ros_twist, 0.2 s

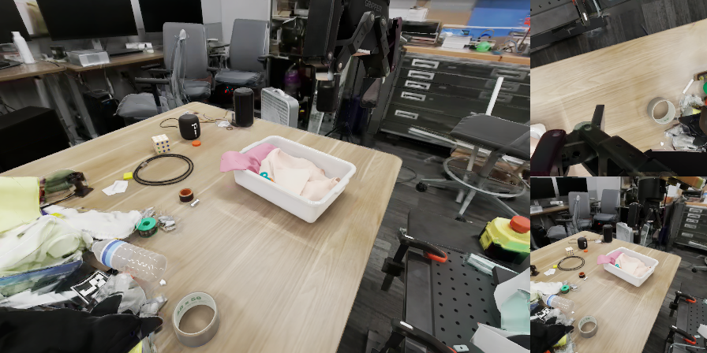R 381 139 434, -10 24 -97, 34 92 19, 84. Camera 330 436 540, 38 -72 -58, -87 -48 2

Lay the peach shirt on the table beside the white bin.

twist: {linear: {x: 0.271, y: -0.271, z: -0.157}, angular: {x: -0.22, y: -0.08, z: -0.63}}
gripper: {position: 0.084}
